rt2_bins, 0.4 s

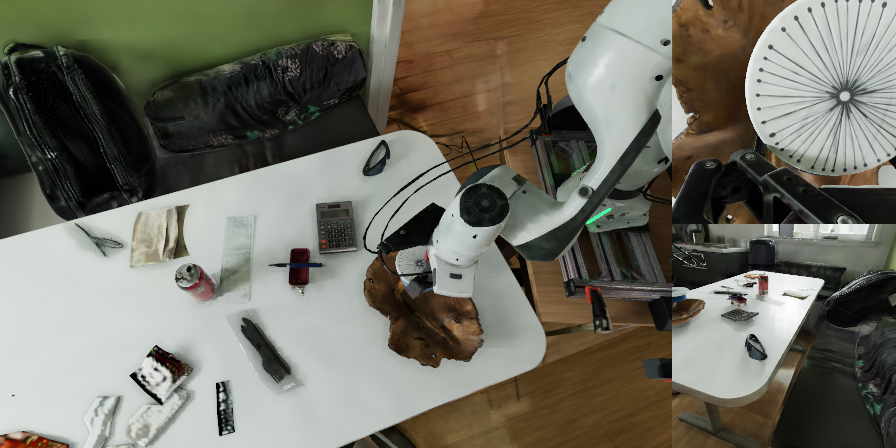R 431 257 99, 1 1 -100, -76 -65 -1, 86. Camera 630 518 878, 3 -45 -89, -100 -6 0

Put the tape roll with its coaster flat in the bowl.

0 127 134 104 128 128 128 122
